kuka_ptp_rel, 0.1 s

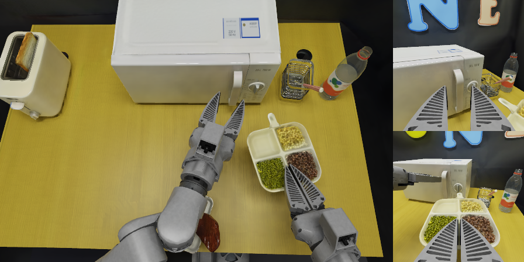R joints -117 -21 34 -152 35 -45 12, 307 -296 162, 88 21 -43, 23 -97 0, 4. L joints 54 5 45 -117 -32 47 42, 475 -145 205, 89 -33 -31, -35 -94 0, 54. Base. Camera 205 -85 797, 31 4 -95, 2 -100 -3

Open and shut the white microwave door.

R: GRIP(0.0)
L: PTP_REL {A1 -0.09, A2 -0.25, A3 0.09, A4 0.38, A5 0.06, A6 -0.09, A7 0.00}
L: GRIP(53.2)
